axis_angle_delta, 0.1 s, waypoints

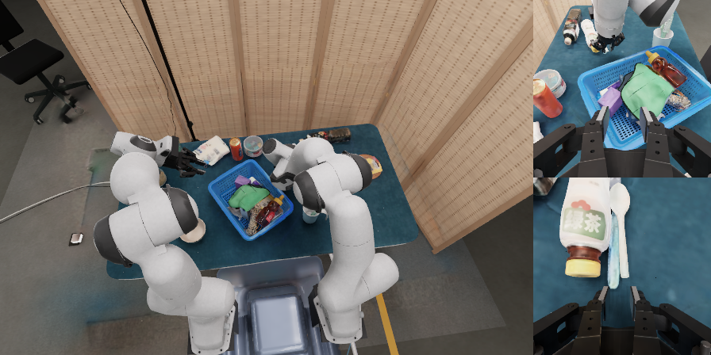R 599 -158 43, 17 -41 -90, -91 -41 1, 24. L 504 259 280, 4 -76 -65, -100 -5 0, 35. Camera -166 21 1248, 53 -2 -85, -8 -100 -2

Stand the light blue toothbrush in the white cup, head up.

right position: 1.2 -0.4 -1.7; rotation: -0.54 -0.80 -0.25 1.9; gripper: 2.4
left position: -0.1 0.0 0.0; rotation: -0.11 0.98 -0.18 0.4; gripper: 3.5
